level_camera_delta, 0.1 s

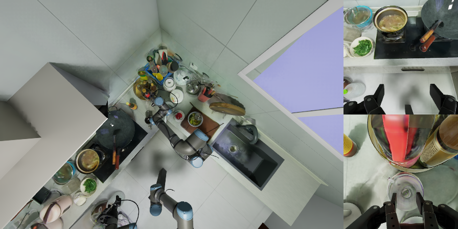R -181 1332 278, -23 95 21, 68 0 74, 42. L -470 1039 -590, -37 88 31, 67 2 74, 87. Camera 1453, 0 100 10, 100 0 0

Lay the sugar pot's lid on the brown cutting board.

R496513505500500500501 L500500500500500500501
